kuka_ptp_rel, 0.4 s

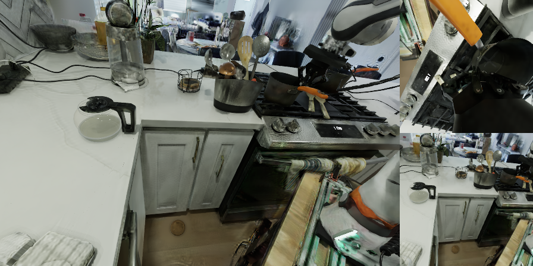R joints -7 -16 -34 -134 -7 125 58, 365 -324 124, 9 -1 -100, 99 -9 9, 6. Camera 262 558 379, 45 -64 -63, -73 -66 15

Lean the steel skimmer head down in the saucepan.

PTP_REL {A1 -0.08, A2 -0.09, A3 0.15, A4 0.02, A5 -0.22, A6 0.03, A7 0.24}
GRIP(28.2)
